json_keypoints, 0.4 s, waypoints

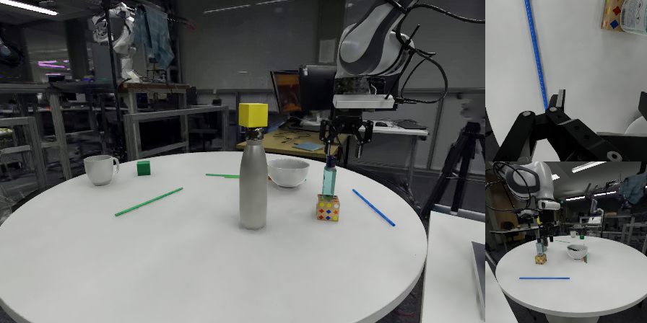R 392 -171 153, 0 1 -100, 86 50 1, 78. Camera 185 591 328, 58 -77 -26, -80 -60 1
{"arm": {"points": [391.4, -171.8, 272.9, 349.4, -195.3, 152.7, 433.7, -146.2, 153.2]}}

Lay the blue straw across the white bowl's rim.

{"arm": {"points": [327.3, -214.5, 158.0, 287.4, -243.3, 38.1, 366.2, -185.4, 37.9]}}
